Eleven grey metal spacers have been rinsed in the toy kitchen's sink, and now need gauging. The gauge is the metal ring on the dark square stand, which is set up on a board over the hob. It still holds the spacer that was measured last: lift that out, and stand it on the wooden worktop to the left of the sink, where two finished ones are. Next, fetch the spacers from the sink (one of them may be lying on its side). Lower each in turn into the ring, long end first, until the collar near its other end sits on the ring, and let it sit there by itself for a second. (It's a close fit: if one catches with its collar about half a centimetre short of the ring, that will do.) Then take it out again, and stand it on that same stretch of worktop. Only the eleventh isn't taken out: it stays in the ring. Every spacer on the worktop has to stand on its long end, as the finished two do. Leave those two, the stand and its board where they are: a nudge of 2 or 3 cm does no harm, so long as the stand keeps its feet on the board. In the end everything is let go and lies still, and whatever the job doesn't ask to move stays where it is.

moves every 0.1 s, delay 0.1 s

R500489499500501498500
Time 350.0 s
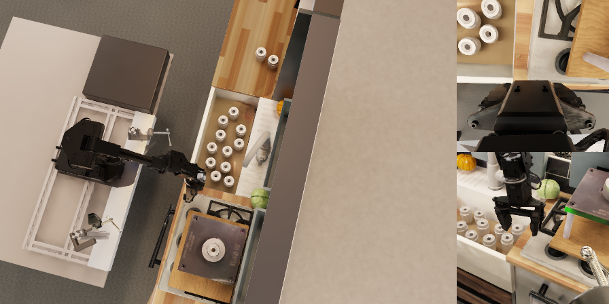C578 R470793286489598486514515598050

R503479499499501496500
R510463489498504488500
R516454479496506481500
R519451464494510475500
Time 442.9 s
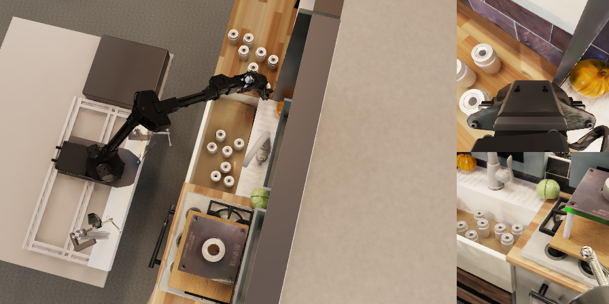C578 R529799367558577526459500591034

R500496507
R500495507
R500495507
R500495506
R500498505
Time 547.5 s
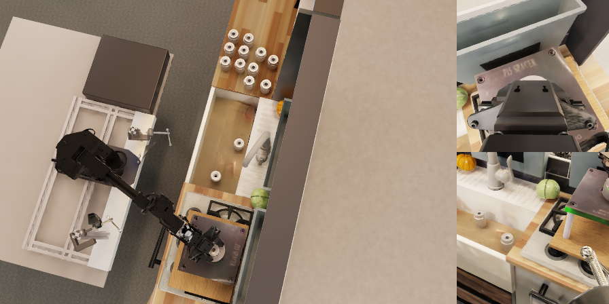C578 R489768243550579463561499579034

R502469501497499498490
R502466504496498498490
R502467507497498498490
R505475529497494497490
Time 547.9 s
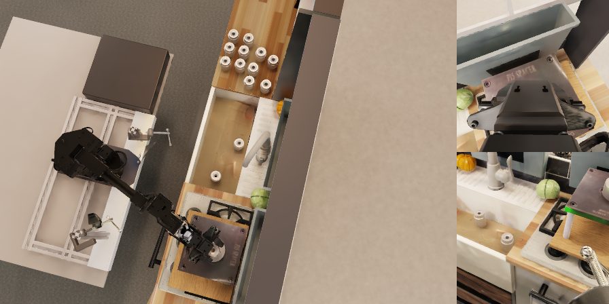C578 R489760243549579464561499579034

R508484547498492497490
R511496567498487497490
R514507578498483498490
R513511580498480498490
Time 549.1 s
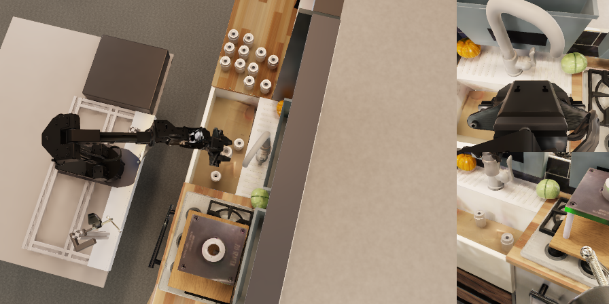C578 R499773315564577497505499600034

R505519581500477499490
R506516581500478498490
R505517581500478498490
R504517580500480499490
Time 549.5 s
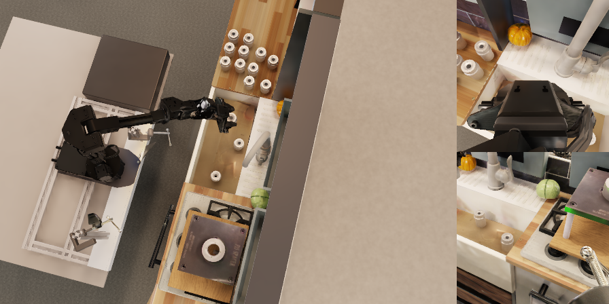C578 R502781342562577513480499598034

R503518577500482499490
R502520570500485498490
R500522564501487498490
R498523549501489499490
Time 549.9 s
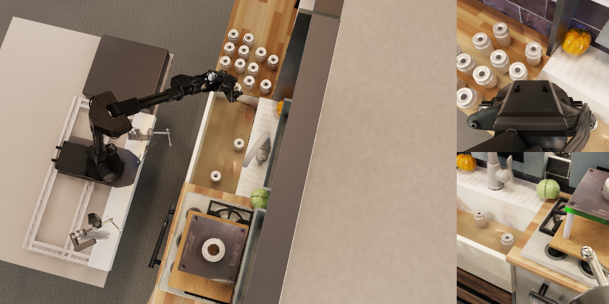C578 R506790365559577523464500593034

R497523536501491499490
R496521520500495499490
R496518511500497499490
R495508509500497499490
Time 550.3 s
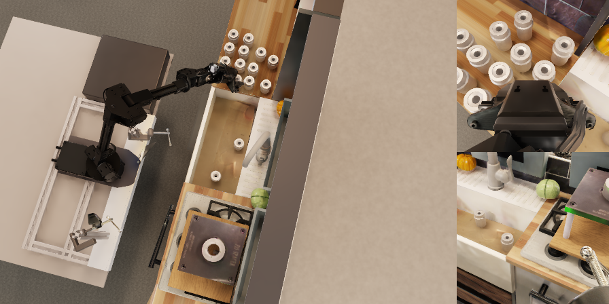C578 R506799372558577526459500591034

R495501508500497500490
R495497509501497499490
R495498508
R495497508501497499490
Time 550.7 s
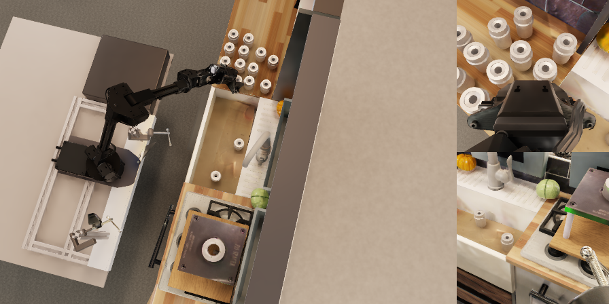C578 R506800372558577526460500591034

R495497508500497499490
R496498506
R498498504
R499498502
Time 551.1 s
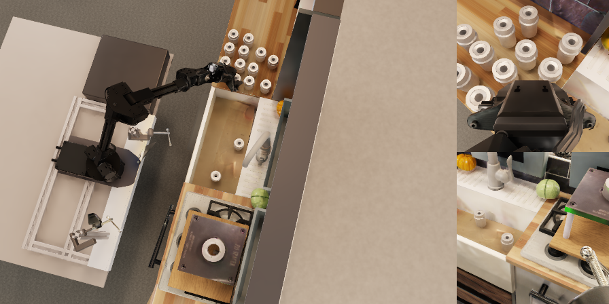C578 R505800374558577527458500591034

R500498500
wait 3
R500499500500500500515
R500500500500500500515
R501499501501500500513
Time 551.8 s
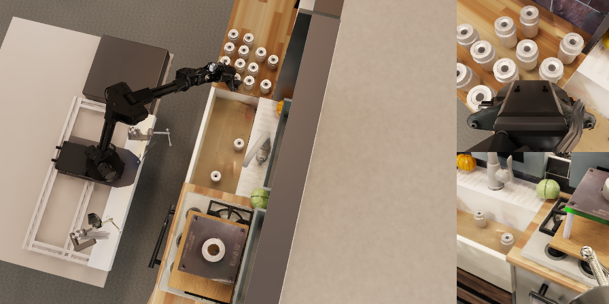C578 R505798374558576528458499591046

R500503499
R499504500
R500502500
R500503499
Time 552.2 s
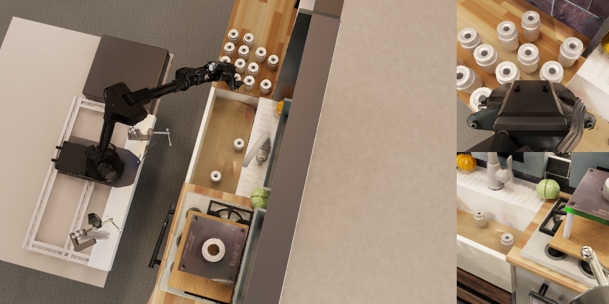C578 R505798374558576528457500590047

R498491499499501501500
R497481497498501501500
R500476487499506501500
R503473479500510500500
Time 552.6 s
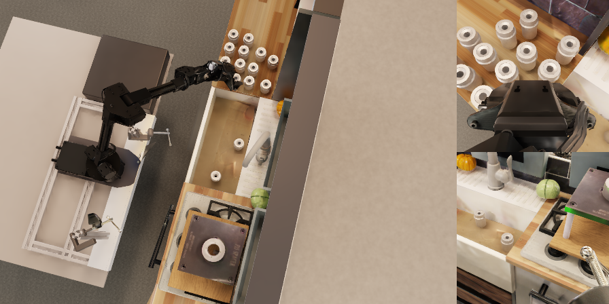C578 R504794373557578525459501591047

R505487462499517500500
R507500448498523499500
R506517439497527501500
R508524434497531501500
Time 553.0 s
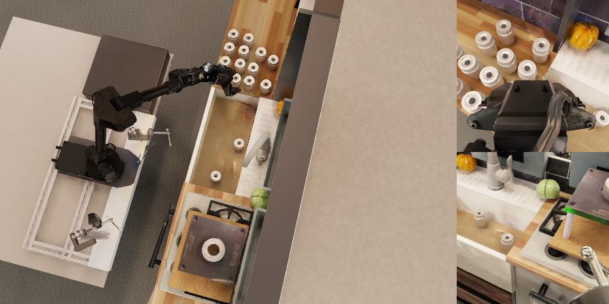C578 R504791363563577513479501598047

R508529433496533501500
R507532433496535501500
R506538436496532502500
R504540440496529502500
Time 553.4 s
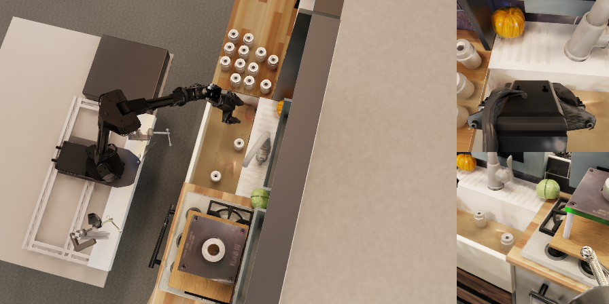C578 R507800342563576484522502597047

R504538453497523502500
R503537464498517502500
R502530480499509501500
R501523489499505501500
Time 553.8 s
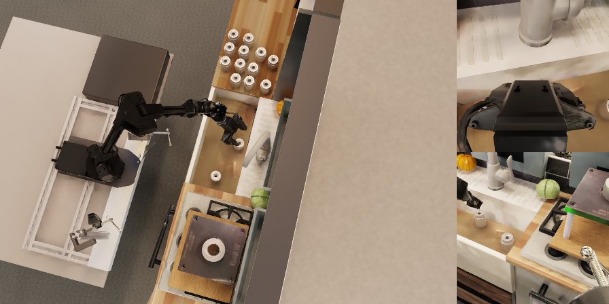C578 R507814328555576467546504589047

R501511493
R502504493
R502501492
R503501493
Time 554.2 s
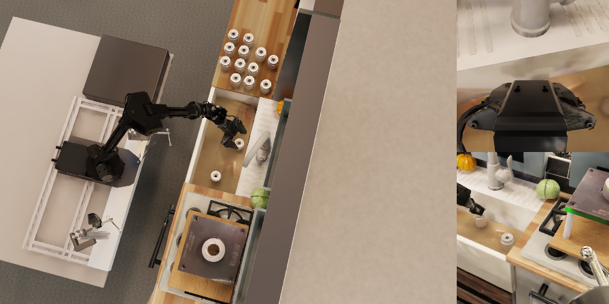C578 R507818328554577466548505588047

R502501493
R502501492
R502500494
R501501495
R501500497
hold
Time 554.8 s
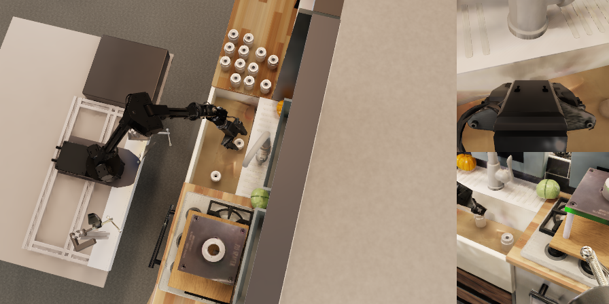C578 R507818326554577465549505587047

hold
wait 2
R501506497
R502512496
R500516497
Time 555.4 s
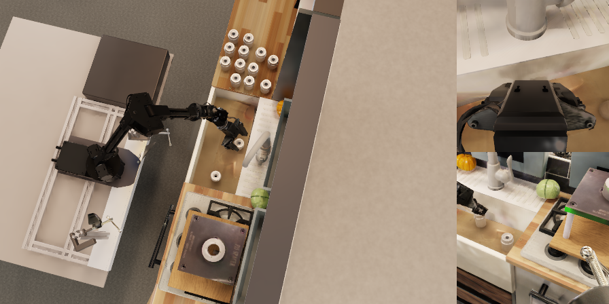C578 R508819326554576464549506587047

R500516500
R499509502
R499504502
R500501502
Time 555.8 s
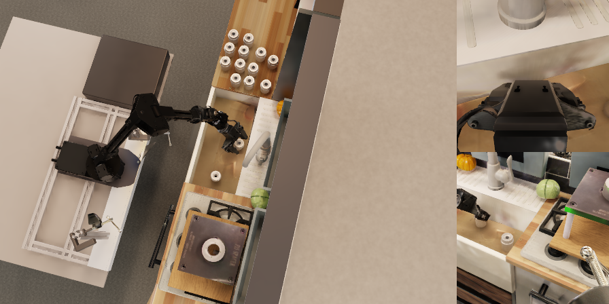C578 R508823325553576463550506586047

R500500502
R500500502
R500500502
hold
hold
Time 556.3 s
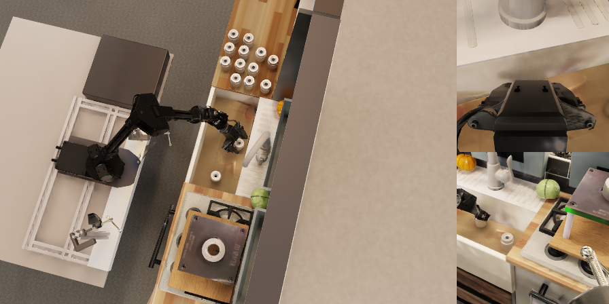C578 R508823325554576464550506586047

R500500501500500500460
R500500501500500500460
R500500500500500500466
R500500500500500500467
